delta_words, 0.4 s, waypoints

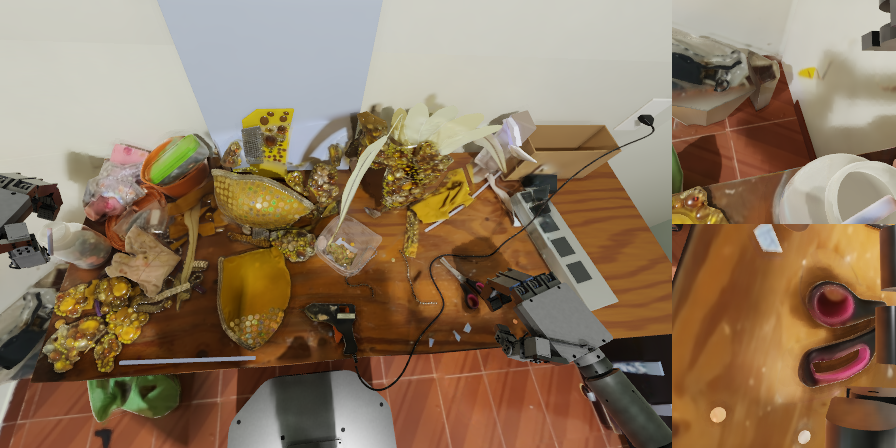R 386 580 92, -17 99 2, -15 -1 -99, 25, tips -60 -73 131, -64 -104 127, -40 -121 127, -6 -90 65. L -487 515 205, -17 97 -17, -42 9 90, 71, tips -58 73 136, -72 151 129, -50 177 130, -11 105 32. Camera 674, 8 90 44, 100 -9 0

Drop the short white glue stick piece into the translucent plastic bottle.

R right 0 open 1t499499500i500500500r500500500 L right 10 up 20 near 4 tipaway 0 open 10t500498501i498504501m498504500r500500500
